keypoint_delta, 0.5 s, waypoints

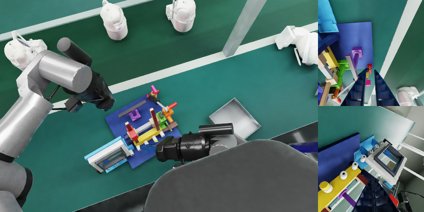R -55 765 116, -88 47 4, -43 -76 -48, 0. L -164 712 283, 20 97 12, -49 -1 87, 16. Camera 878, 0 94 33, 100 0 0

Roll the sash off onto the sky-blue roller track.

R507497500501500499501500499 L500500500502500496498500504
